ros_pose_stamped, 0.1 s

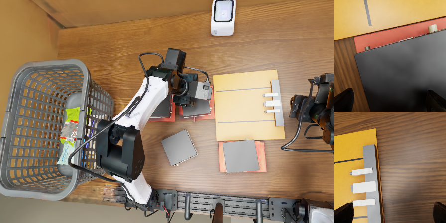R 327 -255 130, 52 7 -85, -8 -99 -13, 75. L 388 93 58, 7 -33 -94, -98 16 -13, 68. Camera 145 -11 858, 21 24 -95, 4 -97 -24
right_pose: {position: {x: 0.3268, y: -0.2547, z: 0.1303}, orientation: {x: -0.960, y: 0.055, z: -0.270, w: 0.054}}
right_gripper: {position: 0.0751}
left_pose: {position: {x: 0.3876, y: 0.0933, z: 0.0581}, orientation: {x: 0.631, y: -0.757, z: 0.152, w: 0.078}}
left_gripper: {position: 0.0675}

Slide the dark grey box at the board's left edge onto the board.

right_pose: {position: {x: 0.3602, y: -0.2717, z: 0.1312}, orientation: {x: -0.978, y: 0.098, z: -0.184, w: 0.025}}
right_gripper: {position: 0.0676}
left_pose: {position: {x: 0.3560, y: 0.0511, z: 0.0343}, orientation: {x: 0.658, y: -0.715, z: 0.166, w: 0.168}}
left_gripper: {position: 0.0678}
